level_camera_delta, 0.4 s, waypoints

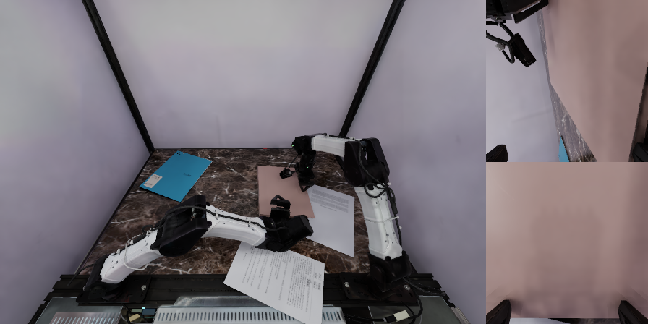R 285 654 604, 4 100 0, 4 0 100, 86. L 130 611 427, 9 34 93, -10 94 -34, 96. Camera 675, 0 65 76, 100 1 0

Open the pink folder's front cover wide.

R504525485491499501499 L488513508501497504501
